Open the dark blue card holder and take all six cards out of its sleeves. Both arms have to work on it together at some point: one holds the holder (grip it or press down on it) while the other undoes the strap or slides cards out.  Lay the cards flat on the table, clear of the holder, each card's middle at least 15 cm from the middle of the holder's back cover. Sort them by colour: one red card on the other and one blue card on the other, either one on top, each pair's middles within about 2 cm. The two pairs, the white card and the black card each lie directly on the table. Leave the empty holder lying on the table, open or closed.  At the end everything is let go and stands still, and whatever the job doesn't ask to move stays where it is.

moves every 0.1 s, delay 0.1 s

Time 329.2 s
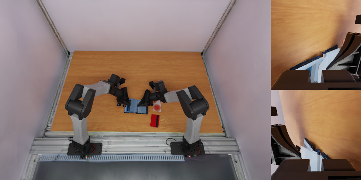C560 R502731353414550507550586498000 L492732351569571487571430500000

L502494502
L502494501
L501495501
L501495500
L501496500
L501496500
L501496500
L500497500
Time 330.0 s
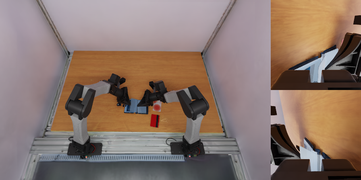C560 R502731353414550506550586498000 L493731351570570487571429500000

L500497501
L500497501
L500498501
L500498501
hold
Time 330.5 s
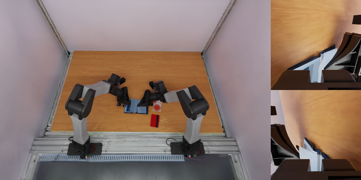C560 R502731353414550506550586498000 L493731351571570487570429500000

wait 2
L499502501
L499502501
L499502501
R500492501 L499502501
R500482500 L499502501
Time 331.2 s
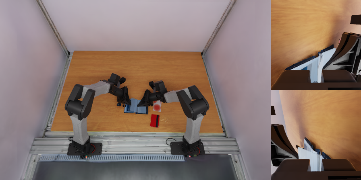C560 R502731353414550506550586498000 L493730351571569487570428499000

R502474501 L499502501
R502465506504500502500 L499502500
R500465511507500504500 L499502500
R497467516509501506500 L499502500
R510465518510501506500 L499502500
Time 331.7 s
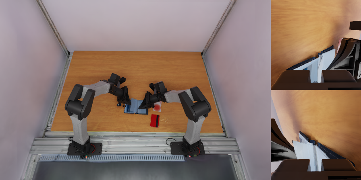C560 R504731348417556501556583491000 L493730351571569487570428499000

R525463517509501506500 L499502500
R530461517510501507500 L499502500
R535462517511500507500 L503500500
R536465512510498506500 L507498501
R536467512512498505500 L511496501
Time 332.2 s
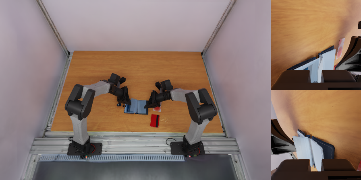C560 R516727348419559500558580487000 L493730351571570488570429499000

R531467517515498505514 L517494501
R527466520517498504509 L520494499
R516468522516498505508 L523496498
R507471523516499506500 L524498498
R501473522514499506500 L525502498497498501500
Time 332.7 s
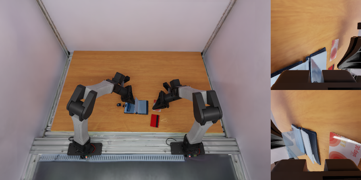C560 R528726346421561498561578488006 L501726351571569488569428496000

R499473521512501506500 L526506498497498501500
R499473521511501506500 L525513497496498502500
R499473521511502506500 L523520497495498503500
R499476518509501505500 L513522497494498504500
R499485510505501504500 L504521497494498504500
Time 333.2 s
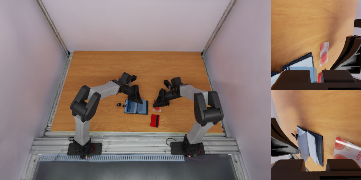C560 R528721349419559503559581495008 L512724351573568490568427494000

R499494504 L486510500495498503500
L472502501495498503500
L475502500496499502500
L468499502
L463498498
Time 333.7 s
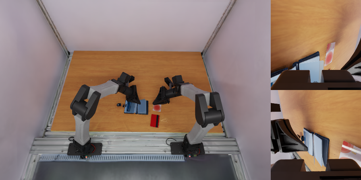C560 R528718351418556505556583498008 L507726352570571490571430500000

L456500494499503499500
L466503493498503499500
L472508491499504499500
L475510489498504499500
L475510488497504499500
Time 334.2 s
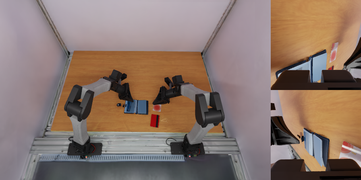C560 R528718351418556505556583498008 L495724354570571491571430499000

L476509490498503499500
L480508491498503498500
R501502499 L486507489498503498500
L489508489497503498500
R500502499 L490510488497502499500
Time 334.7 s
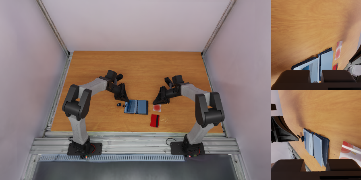C560 R528718351418556505556583498008 L489726355570571491571430498000

R500501499 L490511488496502499500
R500501498 L489513489496501499500
R500501498 L489513490496501499500
R500501498 L490513489496501499500
R500501498 L492511489496502499500
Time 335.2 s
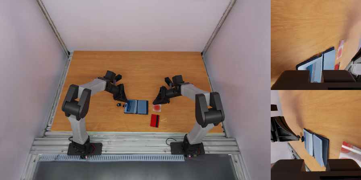C560 R528718351418556505556583498008 L487727355570571491571430498000

R500501498 L494510489496502499500
R500501498 L495510490496501498500
L495510490495501499500
L495510489495501499500
L496508491496501499500
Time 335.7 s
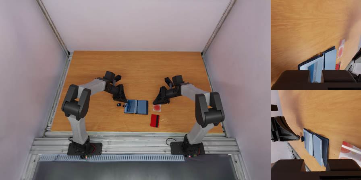C560 R528719351418556505556583497008 L486728354571570490570429497000

L497507492496501500500
L499505496
L499504498
L500504499
L500503500
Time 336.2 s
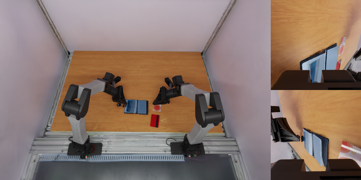C560 R528719351418556505556583497008 L485729352571569488570428498000

hold
hold
hold
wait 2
R485503501501500501500 L501502500
R471506501501500503500 L503504499
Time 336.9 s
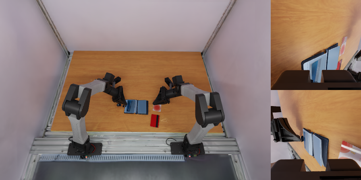C560 R528719352418556506556583498008 L485730352571570487570429499000

R466507499498500503500 L504505498
R465510495494501503500 L503506497
R470514497493502503500 L502506496
R473518497492502502500 L502506497
R478521495490502501500 L502505498
